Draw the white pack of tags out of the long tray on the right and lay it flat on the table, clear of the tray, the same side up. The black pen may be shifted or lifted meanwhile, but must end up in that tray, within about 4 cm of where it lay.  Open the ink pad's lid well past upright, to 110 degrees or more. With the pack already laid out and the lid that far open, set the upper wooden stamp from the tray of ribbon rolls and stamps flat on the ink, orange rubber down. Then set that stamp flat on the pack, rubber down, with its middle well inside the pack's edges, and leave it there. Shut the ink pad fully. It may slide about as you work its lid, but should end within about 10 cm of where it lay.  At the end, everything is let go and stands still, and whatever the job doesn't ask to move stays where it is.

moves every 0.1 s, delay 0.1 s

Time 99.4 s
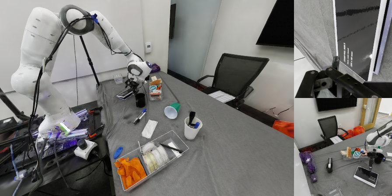C535 R445630462439576521560562450084e414494403

R500521517
R500516510500501501460
R501510506500501501460
R502504505500501501460
R502501504501501501461
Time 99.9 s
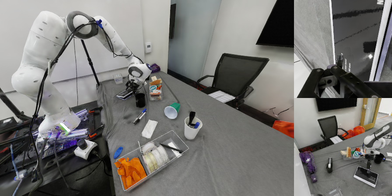C535 R445635465439576520561562451069e415498406

R501500504501501501470
R500500503500501501478
R500501503500501501487
R500501502500501501495
hold
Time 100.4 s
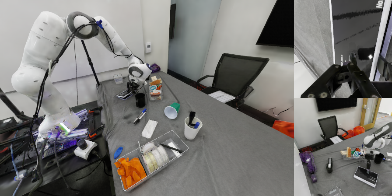C535 R445635466439576520561562451034e416498406

hold
hold
hold
hold
hold
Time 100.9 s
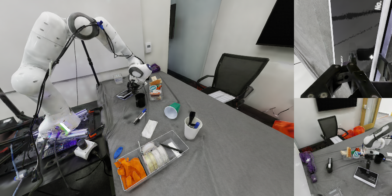C535 R446635467439576521560563451035e416499406

hold
R498493500
R498487500
R496481502
R493474502
R490470503
R488467504
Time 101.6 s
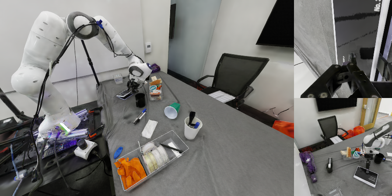C535 R446633468438576522560563450035e416498406

R481464506
R475461507
R467461511
R462461514
R457466517
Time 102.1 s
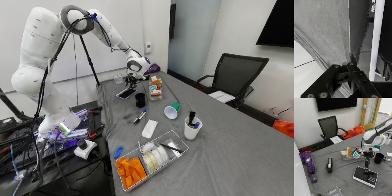C535 R440621475438575522560563451035e411492404

R454471519
R455479519
R457485518
R460493517
R462499517
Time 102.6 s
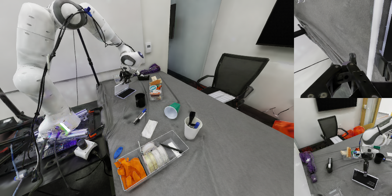C535 R427614484437575521559564451035e404487405

R464506516
R465510516
R468516515
R471520514
R481518508
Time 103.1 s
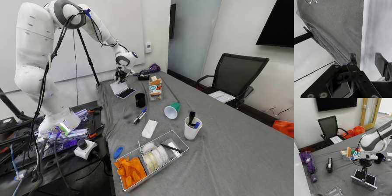C535 R415615492437575521559564451035e401487408

R489514503
R508507489
R523501479
R533481472
R537462467
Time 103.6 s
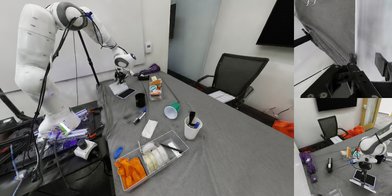C535 R415619492438575522558563449035e401487409

R527463472501498498500
R515471479501497498500
R502484486500496498500
R495495488499495498500
R494499488499496498500
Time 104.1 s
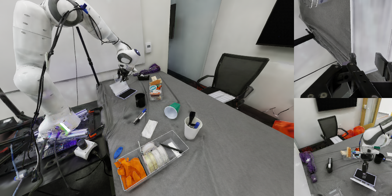C535 R423609488438575524557564449035e401484404

R495500489499496498500
R496499490499497498500
R498498492500497498500
R499497495
R501497497
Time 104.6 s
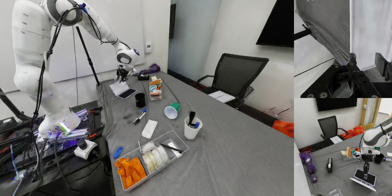C535 R421610486438576521560563450035e400483404

R501499499
hold
hold
hold
hold
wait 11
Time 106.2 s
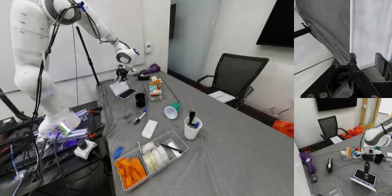C535 R421609485438576521561562451035e399483403

R501500502
R501499502
R501499502
hold
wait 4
R521499499508492492518
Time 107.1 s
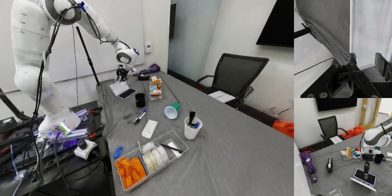C535 R422609485438576521561562451035e399483403

R542497499516483484518
R561495497523476478535
R571493494525473475527
R569493492524470474520
R562493491522468472511
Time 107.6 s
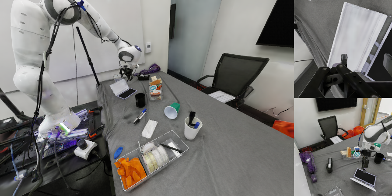C535 R438609486451583526582555481065e401483402

R556494493520467471500
R552493494519467470500
R551492494518467470500
R551490494518467470500
R551490492516466469500
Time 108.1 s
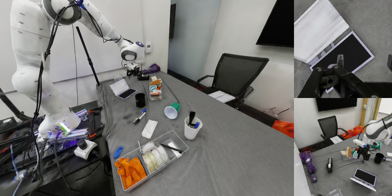C535 R461608485472590533594519528072e403483400

R551491491513466469500
R550492491510466468500
R550494492508466467500
R550496493507465466500
R550497494507465466500
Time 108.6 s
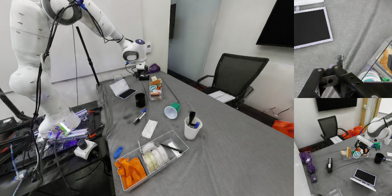C535 R484604484496591541568472568072e407484396

R556497494506466466500
R561496494505467466500
R570496497503467465500
R576497500502468464500
R568508508501475472500
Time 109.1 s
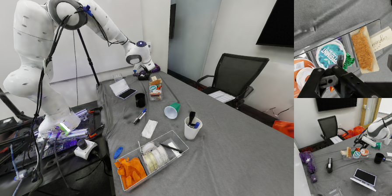C535 R506602481517586548516449585072e415489393

R558519515501483480500
R542532524501490489500
R531539531501495493500
R520529526501497496500
R514516519501499497500
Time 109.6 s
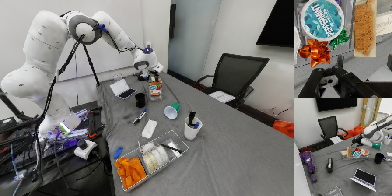C535 R519611485522583551497449586072e424500394

R511504510501499497500
R510496504500500497500
R508494501
R506495500
R503498499
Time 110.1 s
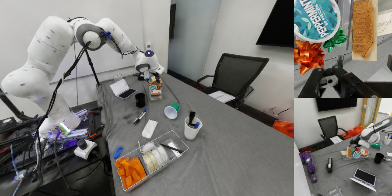C535 R521614489523582552495448585072e427506396

hold
hold
hold
hold
hold
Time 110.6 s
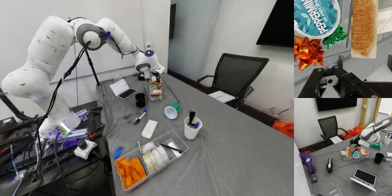C535 R522614489524582551494448585072e427506397

hold
R504505506
R509510512500499500500
R512515517
R514519521
R513522521
R512523520
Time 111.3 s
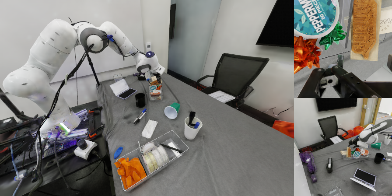C535 R524617492525582551492449586072e428510399

R510519516501501503500
R509515513501501503500
R507509509501501503500
R506504507
R504500504501501503460
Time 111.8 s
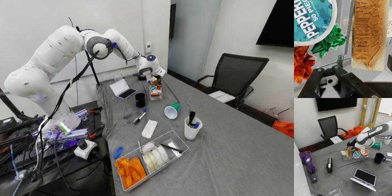C535 R527624497525582551492449586072e429518403

R503499503501501503460
R502499502501500503460
R501499502501500503460
R501500501500500502460
R501500500500501502460
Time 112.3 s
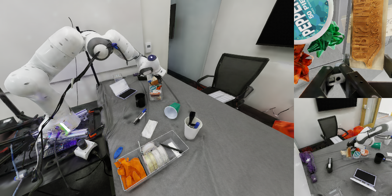C535 R527623497524582552493449585054e430519403

R501493500500501501460
R501486500
R502473500
R502461499
R499449498
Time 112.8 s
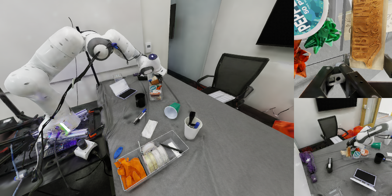C535 R529621498523582552494448585054e429518403

R496442497
R489436497
R483434496
R482453494
R482472491
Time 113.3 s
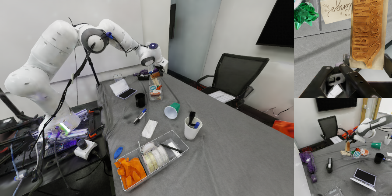C535 R530601500524581553494447584054e426510402

R485489489
R487498489
R489500490
R490498492
R490496494
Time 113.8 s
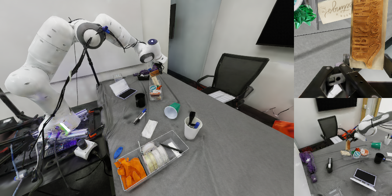C535 R528597499523582552494447585054e424505401

R491497495
R493500497
R496502498
R500503499
R502503501
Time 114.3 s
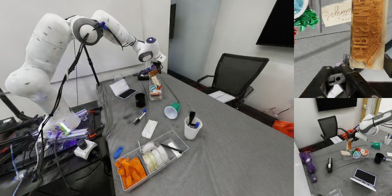C535 R526596497523583551494449586054e422502400

R503502502
R503500503
R503500503
R502500503
R502501503
R502501503
R502501503
R502501502
R502501502
R502501502
R502501502
R502500502
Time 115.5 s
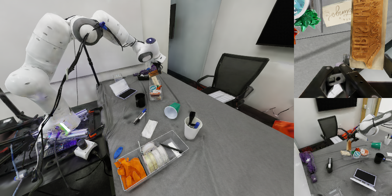C535 R526596497523583551494449586054e422502400

R502500502
R501499502
hold
hold
hold
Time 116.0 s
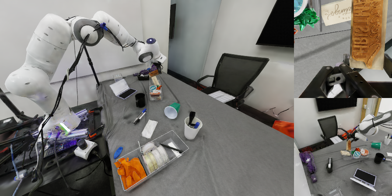C535 R526596498524583551494449586054e423503401

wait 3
R476501513499486501490
R452502527498472501490
R434503537498461501490
R428502539498457501490
R433502534502455497490
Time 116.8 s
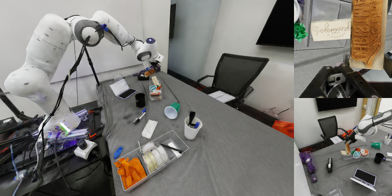C535 R513597507509583555475449582054e423503400

R439502531507454494490
R442504529510454493490
R443505528512454493490
R444504529515455490490
R445503531518457489490
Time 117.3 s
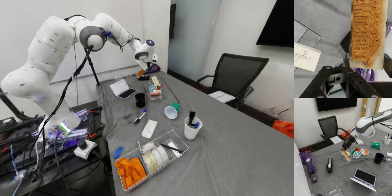C535 R487597521481578560434445550054e426506399

R446502531522460486490
R447502530526463484490
R448501528529465483490
R448502527531467482490
R446502528532469482490
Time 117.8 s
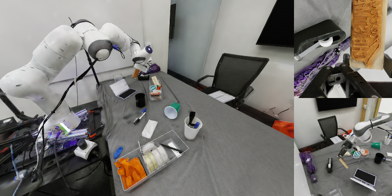C535 R467598535462563568413451497054e431515398

R444501530533470481490
R436501535534473480490
R430500540536476479490
R438507535532481482490
R447514529528484485490
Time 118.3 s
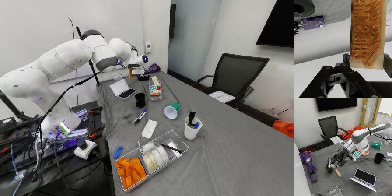C535 R444599548449543574414480453054e435529398

R468524517518490489490
R484530510511494492490
R496527506507497494490
R500521506505498495490
R500516506503498495490
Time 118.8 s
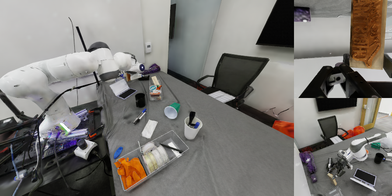C535 R434612552445534576418495443054e436543400

R498514506503498495490
R499520502501497494490
R500525499501497494490e495504510
R504528493500497493490e496500507
R508531488498498492490
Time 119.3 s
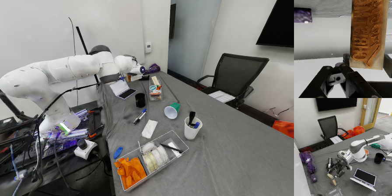C535 R434612553444530577418495443054e436546400

R514532479494498489490
R520533470490498486490
R526533461486497483490
R531534454482497480490
R532534450480498480490
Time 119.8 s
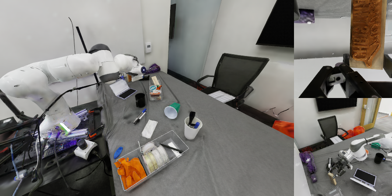C535 R437612550444532577418496442054e436543400

R532534448479498480490
R530535447479498481490
R529536446479498481490
R526537447479498481490
R523538448479497481490
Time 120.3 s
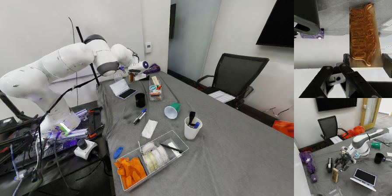C535 R448615539450552570418497443053e436531397

R520539452478497480490
R517539456477497480490
R512536462476497480490
R509530468475497480490
R508524472475498480490
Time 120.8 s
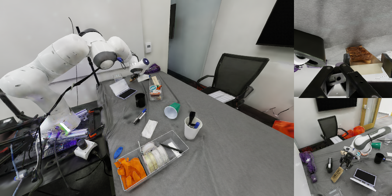C535 R456626527459571557418499443053e433523399

R509521474476498480490
R509519476476498481490
R510519477476499481490
R510519479477499482490
R509517481478499483490
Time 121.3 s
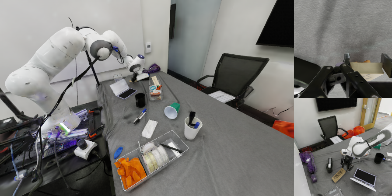C535 R458635522474590535419499442053e425518410

R508514484480499485490
R507512485481499486490
R506509487483499488490
R506506488485499490490
R505503490488499492490
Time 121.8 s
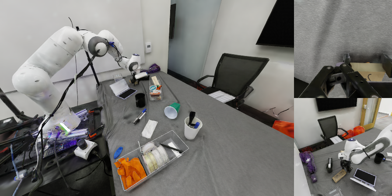C535 R459642519489598516419500442052e417518419

R506503490491499494490
R506503491493500495490
R506503490495500496490
R506503491495500497520
R506502491496500497520
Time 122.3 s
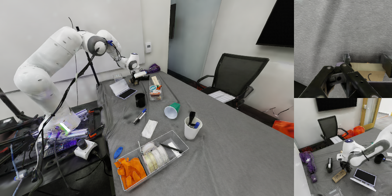C535 R459642519492599511419500441052e414518422

R506502491496500497520
R504501493497500498514
R497496502498500499507
R491490510
R484490520498499498500
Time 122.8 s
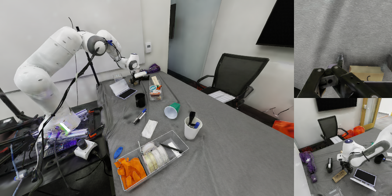C535 R460642517495600507419500441072e413518423

R480492526496499497500
R478496530495500496500
R477501533494500495500
R483505530496500497500
R488509525
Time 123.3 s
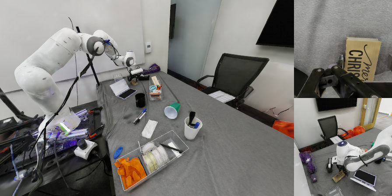C535 R450639528500600500419500441072e407521429

R497508516
R504507508
R506504504
R505502502
R503501502
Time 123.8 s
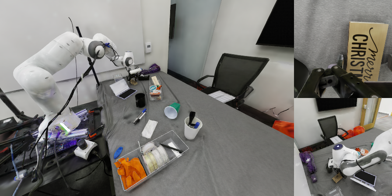C535 R449641531500600499419500441072e405526432

R501501502
hold
hold
hold
hold
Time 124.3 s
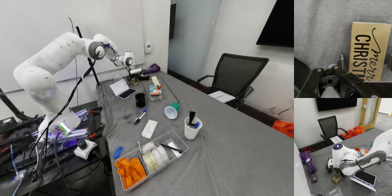C535 R450641532500600499419500441072e405527432

hold
hold
hold
R499499500500500501460
R499499499500500500460
R499499500500500500460
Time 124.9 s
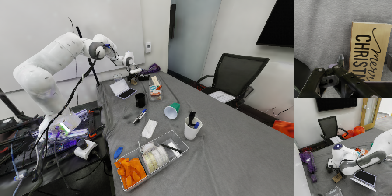C535 R450641532500600500419500441066e405527432

R499499500500500500460
R499499500500500500460
R500499499500500500460
R500482499500500500460
R500465499
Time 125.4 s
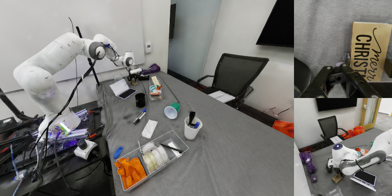C535 R450641532500600500419500441053e405525432

R498446490500504500490
R496431481500509500490
R492425462499518500490
R486423445498525501490
R482436430498533501490
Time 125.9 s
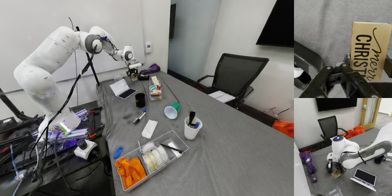C535 R451624531501600502414501449053e404515428

R479449421498540501490
R479468416498544500490
R480481415499547499490
R481493415500548499490
R482498417501548498490
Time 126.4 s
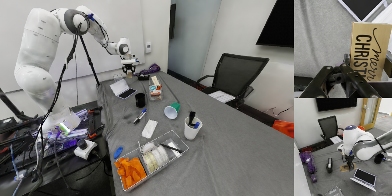C535 R446610510499600499400499494053e398491415

R482508418501547498490
R482516420501545498490
R482531425501540498490
R483544430501536498490
R486545447502526498490
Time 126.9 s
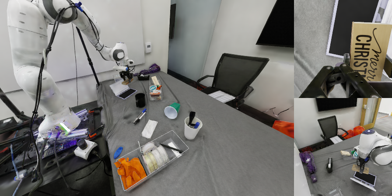C535 R441620482499600498413500549053e393481406

R489542463502516498490
R494537480502509498490
R497536491502506498490
R500528496501505499490
R501522498501504499490
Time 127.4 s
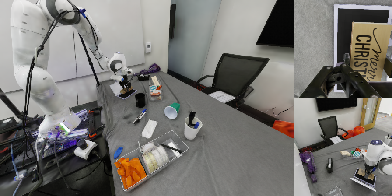C535 R438633473499600499418500558053e395483408

R503515499501504498490
R505510501501504498490
R505509501501504498490
R505509501501504498490
R505507501501504498490
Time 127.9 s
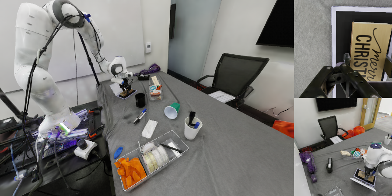C535 R438639472498600499419499558053e397486410

R504506500501503498490
R504506500501503498490
R504506500501503498490
R504506500501503498490
R504506500501503498490
R503506499501503498490
R502506499501503499490
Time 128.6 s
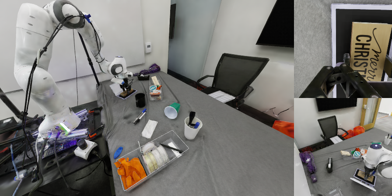C535 R438639473499600499419500559053e397486411

R502506498
R501506498
R500506497
R500506497
R500506497
